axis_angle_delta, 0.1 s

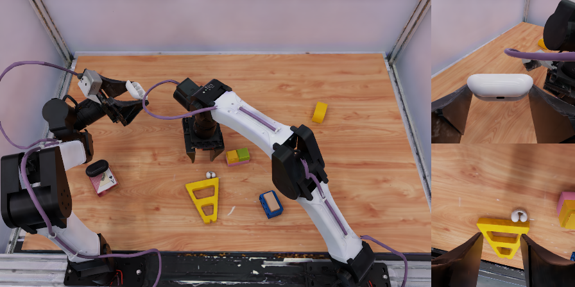R 302 67 77, 5 17 -98, 19 -97 -16, 49. L 401 230 234, 57 -81 13, -82 -57 2, 68. Camera -160 -5 943, 50 3 -86, 2 -100 -3

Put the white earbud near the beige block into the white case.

right position: -1.5 -2.1 -3.1; rotation: -0.97 0.13 -0.21 11.1
left position: 0.0 -0.2 0.1; rotation: -0.01 0.01 -1.00 0.5; gripper: 2.8
